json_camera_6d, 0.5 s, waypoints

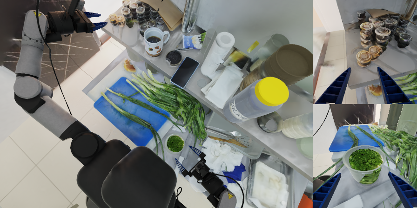R 157 285 889, -63 -59 50, 75 -63 20, 102. L -270 -414 768, 72 -39 58, 61 75 -25, 57. Camera 1014, 0 -31 -95
{"right": {"position": [0.157, 0.285, 0.889], "rotation": [-0.193, -0.505, -0.841, 0.753, -0.626, 0.203], "gripper": 0.102}, "left": {"position": [-0.270, -0.414, 0.768], "rotation": [0.337, -0.529, -0.779, 0.611, 0.752, -0.247], "gripper": 0.057}}

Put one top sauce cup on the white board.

{"right": {"position": [0.156, 0.285, 0.888], "rotation": [-0.193, -0.504, -0.842, 0.753, -0.627, 0.203], "gripper": 0.102}, "left": {"position": [-0.228, -0.438, 0.802], "rotation": [0.336, -0.528, -0.780, 0.615, 0.750, -0.243], "gripper": 0.056}}
